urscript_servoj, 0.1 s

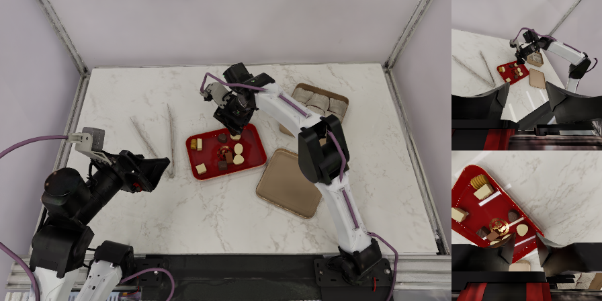R joints 32 138 123 -52 -11 -29, 439 3 59, 21 39 -90, 90 -44 2, 47. L joints -12 23 45 -30 18 -28, 183 194 312, 85 -51 -13, -39 -77 50, 87. Camera -169 7 955, 50 3 -86, 0 -100 -3
servoj([0.5662, 2.4034, 2.1507, -0.9148, -0.1886, -0.5024]) # right
rq_move(118) # right
servoj([-0.2143, 0.4012, 0.7851, -0.5207, 0.3120, -0.4801]) # left
rq_move(0) # left

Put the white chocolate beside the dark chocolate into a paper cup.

servoj([0.5775, 2.4205, 2.1660, -0.9250, -0.1842, -0.4918]) # right
